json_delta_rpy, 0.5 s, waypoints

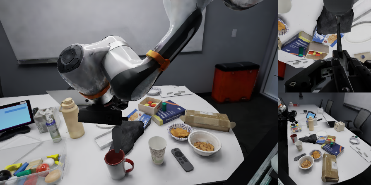R 509 380 303, 45 -46 -76, 73 68 2, 13. Camera 13 590 615, 76 -49 -42, -57 -82 -7

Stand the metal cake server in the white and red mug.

{"arm": {"position": {"x": 23.4, "y": 16.4, "z": -8.5}, "rotation": {"roll": -4.3, "pitch": -2.2, "yaw": 3.0}, "grip": 0.00}}
